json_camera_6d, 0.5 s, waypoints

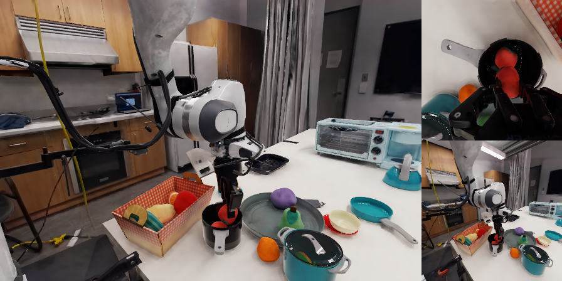R 50 194 581, 4 96 27, -28 -25 93, 33. Camera 433, -3 -96 -26
{"arm": {"position": [0.050, 0.194, 0.581], "rotation": [-0.960, 0.108, -0.260, -0.279, -0.246, 0.928], "gripper": 0.033}}

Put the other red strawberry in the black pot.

{"arm": {"position": [0.053, 0.218, 0.591], "rotation": [-0.961, 0.098, -0.260, -0.276, -0.251, 0.928], "gripper": 0.000}}
